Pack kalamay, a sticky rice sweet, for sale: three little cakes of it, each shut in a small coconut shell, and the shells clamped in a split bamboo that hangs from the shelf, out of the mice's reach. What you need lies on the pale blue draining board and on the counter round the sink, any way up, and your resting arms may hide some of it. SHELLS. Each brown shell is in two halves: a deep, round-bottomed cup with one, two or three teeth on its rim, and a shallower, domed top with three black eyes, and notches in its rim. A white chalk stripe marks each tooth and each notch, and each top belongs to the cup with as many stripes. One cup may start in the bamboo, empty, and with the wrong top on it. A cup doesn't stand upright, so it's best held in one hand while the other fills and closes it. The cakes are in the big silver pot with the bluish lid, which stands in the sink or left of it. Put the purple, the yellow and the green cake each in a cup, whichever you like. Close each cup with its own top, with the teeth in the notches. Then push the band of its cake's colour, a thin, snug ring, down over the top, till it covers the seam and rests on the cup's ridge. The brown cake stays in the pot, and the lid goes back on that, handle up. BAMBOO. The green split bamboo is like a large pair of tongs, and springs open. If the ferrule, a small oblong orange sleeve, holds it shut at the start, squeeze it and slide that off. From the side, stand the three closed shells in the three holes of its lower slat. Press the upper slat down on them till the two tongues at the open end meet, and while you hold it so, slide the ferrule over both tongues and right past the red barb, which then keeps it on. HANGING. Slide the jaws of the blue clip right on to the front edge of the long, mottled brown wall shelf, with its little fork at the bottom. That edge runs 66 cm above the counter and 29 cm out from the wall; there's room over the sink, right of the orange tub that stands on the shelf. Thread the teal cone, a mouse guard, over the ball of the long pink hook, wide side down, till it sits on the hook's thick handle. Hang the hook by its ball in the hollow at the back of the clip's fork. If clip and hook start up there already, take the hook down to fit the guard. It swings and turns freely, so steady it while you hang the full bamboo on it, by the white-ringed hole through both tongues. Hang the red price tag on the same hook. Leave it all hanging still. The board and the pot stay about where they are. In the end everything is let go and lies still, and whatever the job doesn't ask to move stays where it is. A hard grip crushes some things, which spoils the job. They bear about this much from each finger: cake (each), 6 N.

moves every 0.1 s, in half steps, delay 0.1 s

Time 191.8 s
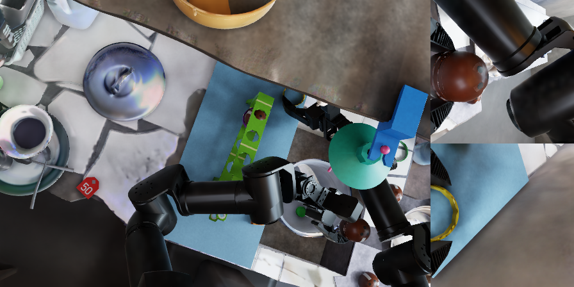C579 R594788332452556568582499558067e635718212 L619746230574549454448499415059e494735243

R506482491
R509476488
R510476486
R508478484
R508478484
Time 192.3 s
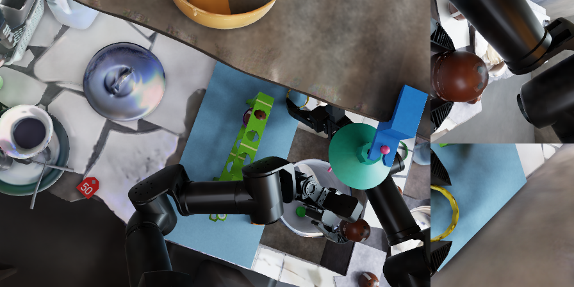C579 R597784329453556568582499558067e641718210 L619746230574549454448499415059e494735243

R503488490
R499494498
hold
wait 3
R497498497499500504490e501502496
R489494487497498510490e505508489
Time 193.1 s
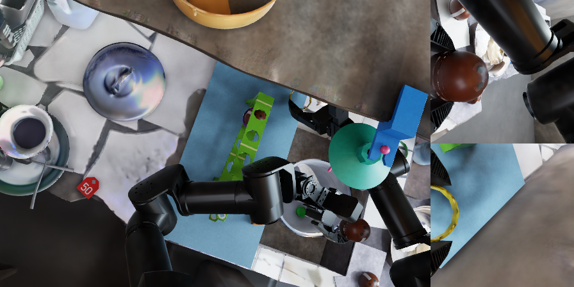C579 R597782328452556568582500558067e644718207 L619746230574549454448499415059e494735243

R480488474498494516490e512516478
R477476463498492522490e517524467
R477462453499490529490e520530456
R485446446500490533490e523534444
R499432440502490533490e525534434
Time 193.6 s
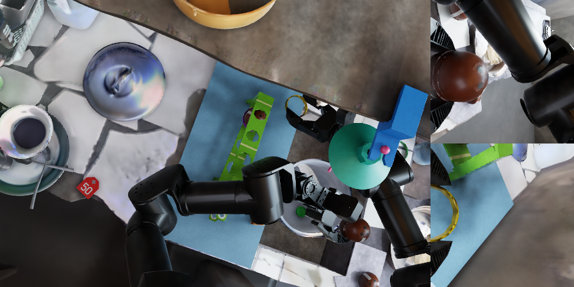C579 R591774318436545562575518564067e648724198 L619746230574549454448499415059e494735243

R515418434506488533490e528534425
R534406426511488530490e530530417
R551402416512490524490e530524409
R563400407514488518490e531518405
R568400398515488512490e529510404
